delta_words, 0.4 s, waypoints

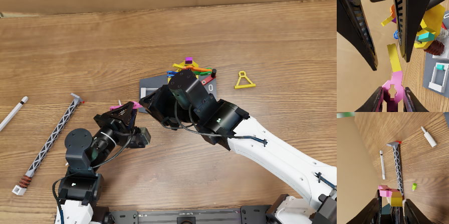R -83 678 253, -77 57 30, 46 81 -37, 27. L -124 693 248, 49 24 84, 25 88 -40, 22. Camera 900, -3 94 33, 100 4 0

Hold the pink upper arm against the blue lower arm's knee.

R down 5 near 1 tipaway 0 open 1 L right 0 tipaway 0 close 22
